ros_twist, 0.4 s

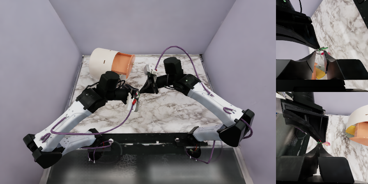R 208 20 299, -10 95 -28, 99 10 -2, 2. L 199 47 291, 19 -86 -47, -69 23 -69, 29. Camera -113 44 852, 49 -1 -87, -1 -100 0

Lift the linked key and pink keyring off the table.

right_twist: {linear: {x: -0.002, y: 0.002, z: 0.000}, angular: {x: 0.00, y: 0.00, z: 0.00}}
right_gripper: {position: 0.000}
left_twist: {linear: {x: 0.000, y: -0.001, z: 0.000}, angular: {x: -0.01, y: 0.00, z: 0.00}}
left_gripper: {position: 0.015}
